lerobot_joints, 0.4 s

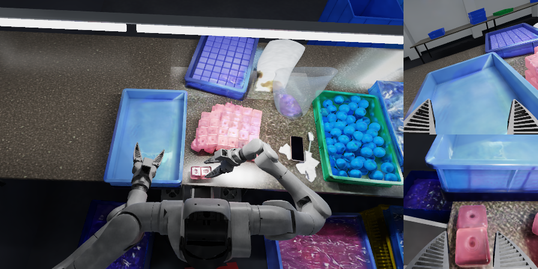R joints -80 -53 -23 -135 7 -45 68, 319 -18 83, -4 66 -75, 100 3 -3, 70. L joints 168 45 -24 -164 -27 19 34, 368 262 222, 93 0 -36, -12 -95 -30, 119. Camera -124 24 1289, 47 -1 -88, 2 -100 2
{"right_j1.pos": -79.9, "right_j2.pos": -53.2, "right_j3.pos": -23.1, "right_j4.pos": -135.0, "right_j5.pos": 6.6, "right_j6.pos": -45.3, "right_j7.pos": 68.1, "right_grip.pos": 59, "left_j1.pos": 167.6, "left_j2.pos": 45.1, "left_j3.pos": -24.2, "left_j4.pos": -164.4, "left_j5.pos": -26.8, "left_j6.pos": 18.8, "left_j7.pos": 33.8, "left_grip.pos": 99}

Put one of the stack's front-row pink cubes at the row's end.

{"right_j1.pos": -52.0, "right_j2.pos": -58.8, "right_j3.pos": -39.9, "right_j4.pos": -140.7, "right_j5.pos": 5.6, "right_j6.pos": -68.5, "right_j7.pos": 74.2, "right_grip.pos": 60, "left_j1.pos": 167.6, "left_j2.pos": 45.1, "left_j3.pos": -24.2, "left_j4.pos": -164.4, "left_j5.pos": -26.8, "left_j6.pos": 18.8, "left_j7.pos": 33.8, "left_grip.pos": 99}
